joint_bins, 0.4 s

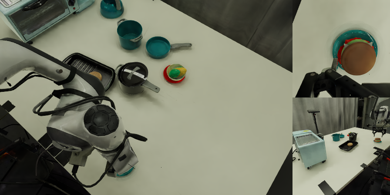R joints -28 35 -29 -117 30 145 -4, 313 -491 72, -1 2 -100, 96 28 0, 86. Camera 207 -657 845, 40 21 -89, 44 -90 -1

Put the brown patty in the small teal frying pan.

126 131 131 128 130 131 125 250
